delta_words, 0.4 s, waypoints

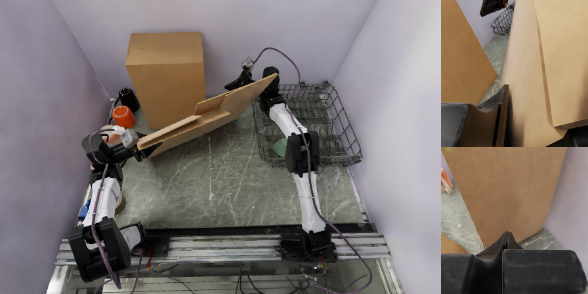R 30 721 784, -90 1 43, 43 2 90, 0. L -219 693 484, 86 -2 51, 50 25 -83, 19. Camera 956, 0 83 55, 100 0 0

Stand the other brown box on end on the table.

R tipaway 0 L left 10 down 1 away 2 tipaway 3 cw 1 tipleft 1 close 5
